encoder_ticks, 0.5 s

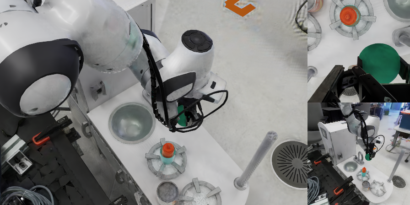R joints 5 56 -3 -94 6 151 12, 658 29 184, 1 2 -100, 23 97 2, 56. Camera 290 -349 1124, 29 43 -86, 83 -56 0
2105,2684,2012,973,2111,3767,2180,56

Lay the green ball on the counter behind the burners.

2097,2869,1990,1191,2140,3727,2275,16
